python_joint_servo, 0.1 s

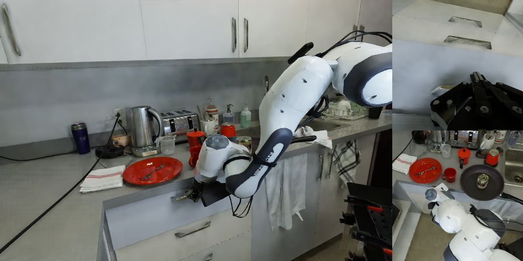R joints 33 54 -24 -97 -12 168 61, 739 131 82, 43 -22 -88, 45 89 0, 1. Camera 355 708 568, 51 -82 -26, -86 -51 -7
arm.servo_j([0.581, 0.936, -0.419, -1.690, -0.214, 2.927, 1.066])
arm.gripper.move(0.001)

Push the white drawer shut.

arm.servo_j([0.574, 0.950, -0.422, -1.664, -0.220, 2.934, 1.066])
